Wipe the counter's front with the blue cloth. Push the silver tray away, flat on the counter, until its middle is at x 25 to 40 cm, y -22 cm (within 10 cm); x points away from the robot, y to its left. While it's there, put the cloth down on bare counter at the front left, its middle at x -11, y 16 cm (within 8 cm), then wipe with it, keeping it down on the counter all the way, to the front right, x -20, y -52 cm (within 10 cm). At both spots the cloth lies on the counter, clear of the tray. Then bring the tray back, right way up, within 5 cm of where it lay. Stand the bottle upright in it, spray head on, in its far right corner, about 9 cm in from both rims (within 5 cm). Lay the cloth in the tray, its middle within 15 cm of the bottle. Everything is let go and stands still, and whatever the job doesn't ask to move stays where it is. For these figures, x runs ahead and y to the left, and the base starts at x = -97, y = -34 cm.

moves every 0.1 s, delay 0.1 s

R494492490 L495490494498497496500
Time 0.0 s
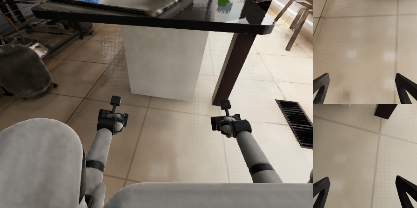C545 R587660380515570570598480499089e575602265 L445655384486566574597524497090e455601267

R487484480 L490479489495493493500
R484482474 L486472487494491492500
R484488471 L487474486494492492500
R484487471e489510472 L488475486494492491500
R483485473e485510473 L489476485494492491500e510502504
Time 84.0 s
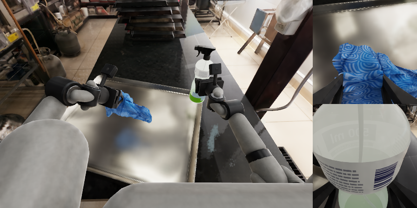C546 R554608399484519597599500516063e578600268 L463607364532569565590499457048e423582257

R481492503e481504503
R485491503502500500490e480505501
R489492502
R492494501
R492494501501499500490
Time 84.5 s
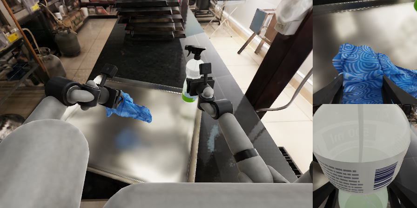C546 R546608400483519597598500517063e571602269 L463607364532569565590499457048e423582257

R490495501
R493495502e486503500
R492493502e484503500
R492492501
R494493501
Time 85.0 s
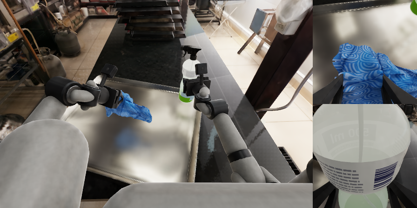C546 R542608400482519597598500519063e567603269 L463607364532569565590499457048e423582257

R496493501
R498494501
R500494501
R500494501
R500495501
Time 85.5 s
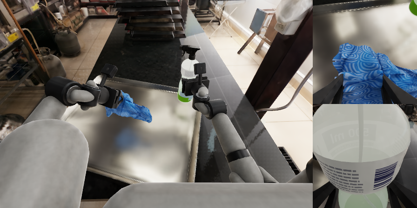C546 R540608400482518597598500519063e567603269 L463607364532569565590499457048e423582257

R500495501
R500496501
R500496501
R500497500
hold
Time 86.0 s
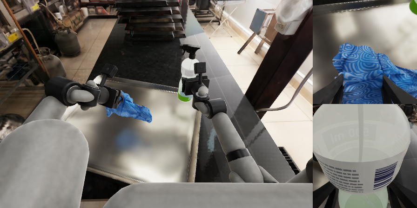C546 R540607400482518597598500518063e566603270 L463607364532569565590499457048e423582257

hold
hold
hold
R500512500 L511499503
R500522500 L522500506
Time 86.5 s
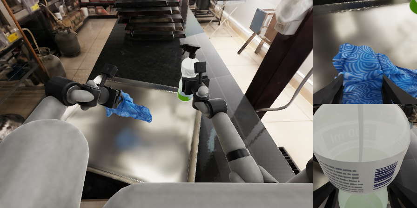C546 R540607400482517597598500518063e566603269 L464607364532569565590499457048e424583258

R500527499 L529499507
R499524499 L527497509500501500490
R499519499 L527497509
R499514500e491502497 L526497509
R500507500500499500528e491502497 L527497508
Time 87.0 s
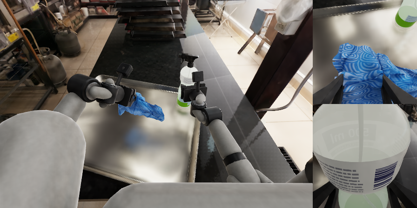C546 R540617400482518597598499518063e565603269 L477607367533570564589499455048e430586265

R500504499499499501528 L528498508501501500490e525512514
R501504499499499501525 L528497509e526512514
R501503499499500500507 L532499507
R503504491 L531498507
R504503483 L527498508
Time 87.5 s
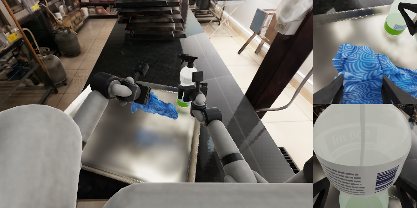C546 R540617400481516597598500519089e563604268 L491608371533569564589499454047e441591272

R506504476 L528497508500501500490
R507509472 L529498508e529508512
R506508470e504509469 L528497508e532509511
R506506469e502508469 L533498506
R508505470 L533501505499502499490
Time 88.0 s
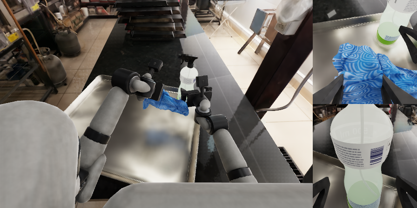C546 R542615388482515597598500518089e566608256 L506609374534570563589500453047e454593278

R512507472 L530498508
R513507475498500500500 L528494509501501500460e528502509
R512505477 L525496510501500500460e529502507
R514501480498500502500 L516501511500499499460
R524502483498502500500 L513506508499501500467
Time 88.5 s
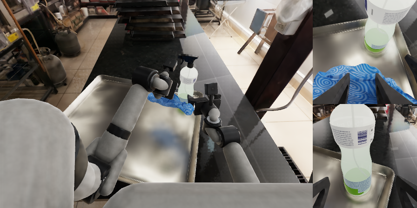C546 R549615378484516597599499516089e568609246 L516609378533570563588501453034e463594282

R525502484498502500500 L501507510499501501467
R524504484498502500500 L495508511498501500467
R514505489 L487511512498501501490e497495504
R503505495 L479514512497500502490e494495503
R498504498 L478515511497500501490
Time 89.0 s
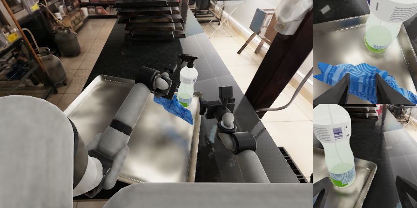C546 R560614372489517598599498512089e571609239 L515615382533573559587500451034e464592285

R498503498 L479515512497500501490
R498503498 L478515512497500502490
R498503498 L479514512497500502490
R499503498 L478513513498500502490
R499502499 L477513513498500502490
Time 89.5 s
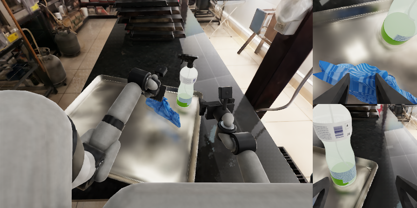C546 R560614372488517598599499512089e571609239 L505624387531578555587500451034e459588287

L481513511498500501490
L484513510498500501490
L492514507498500501490
L497514505498500502490
L505517500
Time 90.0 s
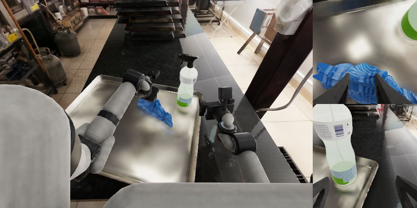C546 R560615372488518598599499513089e571609239 L496632393527581552588501452034e458585290

L515518496
L520517495499501499490
L518518495498500500490
L520518494
L523522491497501500490
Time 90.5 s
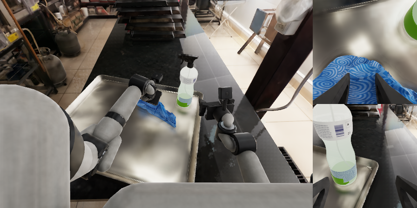C546 R560615372488518598599499513089e571609239 L501637393526581553588502453034e462585291

L524523490496501500490
L524523488494501499490
L523524485494502499490
L520523484494502499490
L517523484494502499490
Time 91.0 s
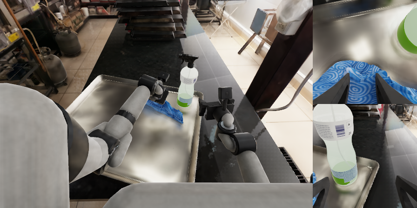C546 R560615372488518598599499513089e571609239 L508638396525580555588504453035e468584293

L515523484493502499490
L515523484493502499490
L515523484494502499490
L515523484494501499490
L512522484494501499490
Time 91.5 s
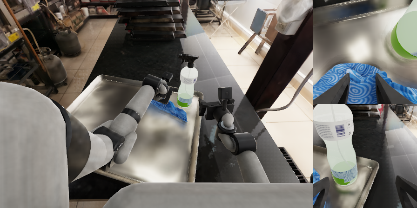C546 R560615372488518598599499513089e571609239 L512639396526580554588504453035e471583295

L508520485495501499490
L506518485495501499490
L505518485495501499490
L504518485495501499490
L504518485495501499490
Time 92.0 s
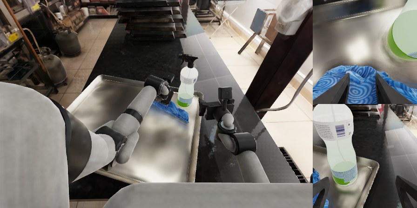C546 R560615372488518598599499513089e571609239 L514639396526580554588504453035e472583295

L506517486495501499490
L506517486495501499490
L505517486495501499490
L504518486495501499490
L504518486495501499490
L504517486495501499490
L504517486495501499490
L505517486495501499490
L505517486495501499490
L505517486495501499490
L505517486495501499490
L505517486495501499490
L504517486495501499490
L504517486495501499490
L505517486495501499490
L505517486495501499490
L505517486495501499490
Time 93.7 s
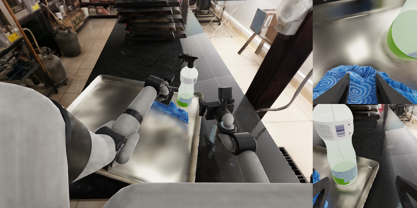C546 R560615372488518598599499513089e571609239 L514640396526580554588503453035e472583295

L504517486495501499490
L504517486495501499490
L505517486495501499490
L505517486495501499490
L505517486495501499490
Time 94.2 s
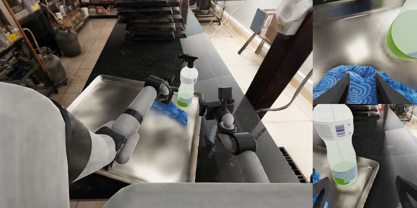C546 R559615372488518598599499513089e571609239 L514640396526580554588503453035e472583295

L504517486495501499490
L504517486495501499490
L504514486495501499523
L504511487495501499523
L504508487495501499521
L501497495
L498479497
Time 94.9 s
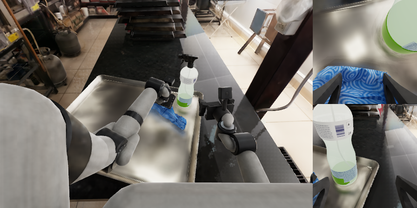C546 R559615372488518598599499513089e571609239 L515642393527582550588501452056e471584294

L495463498
L490460498500500500534
L487464498501500501534
L483471496500499501521
L482475494
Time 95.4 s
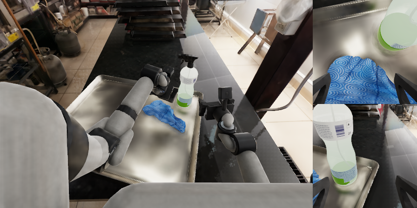C546 R560615372488518598599499513089e571609239 L512627390528583549587499451088e467583294

L482474494
L482475493
L489485495
L495495498
hold
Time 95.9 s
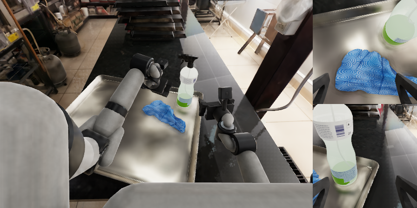C546 R560615372488518598599499513089e571609239 L505617388527583549588500452090e462583293

hold
hold
hold
hold
hold
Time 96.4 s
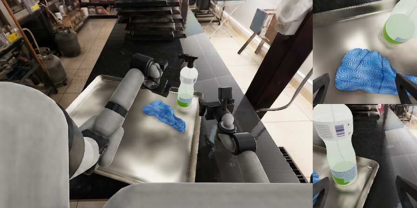C546 R560615372488518598599499513089e571609239 L505618388527583549588500452090e462583293

hold
hold
hold
hold
hold
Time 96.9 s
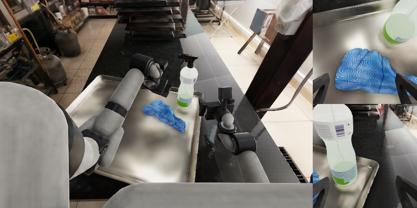C546 R560615372488518598599499513089e571609239 L505618388527583549588500452090e462583293

hold
hold
hold
hold
hold
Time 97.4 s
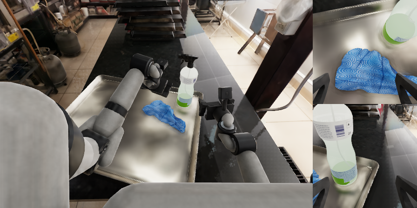C546 R560615372488518598599499513089e571609239 L505618388527583549588500452090e462583293

done
